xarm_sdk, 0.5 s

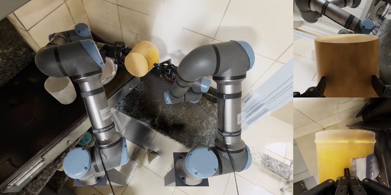R 548 -84 358, 51 86 -6, -32 13 -94, 0. L 614 67 358, -26 -96 -6, -31 14 -94, 88. Camera -109 -37 1134, 49 1 -87, 0 -100 -1
right.set_servo_cartesian([548.4, -83.9, 357.9, -93.5, 20.1, -32.2])
right.set_gripper_position(0)
left.set_servo_cartesian([613.6, 67.2, 358.2, -93.6, -19.6, 166.0])
left.set_gripper_position(850)

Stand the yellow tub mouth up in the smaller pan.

right.set_servo_cartesian([565.9, -48.3, 374.8, -90.4, 5.8, -25.1])
left.set_servo_cartesian([627.1, 97.5, 375.9, -90.5, -5.9, 159.4])
left.set_gripper_position(847)
